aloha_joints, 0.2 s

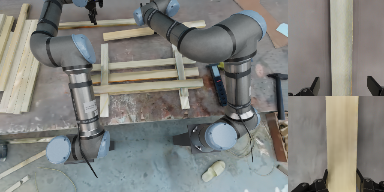R joints -64 -133 -70 -68 90 -68, 729 -144 61, -1 -1 -100, 100 8 -1, 51. L joints -87 -150 -39 -81 90 93, 861 262 52, 0 0 -100, -100 2 0, 87. Camera -3 -24 895, 30 -1 -95, -8 -100 -1
[-1.524, -2.616, -0.684, -1.411, 1.572, 1.629, 0.99, -1.111, -2.316, -1.220, -1.186, 1.567, -1.192, 0.58]

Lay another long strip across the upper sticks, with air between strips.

[-1.524, -2.616, -0.684, -1.411, 1.572, 1.629, 1.00, -1.110, -2.277, -1.176, -1.262, 1.567, -1.192, 0.12]
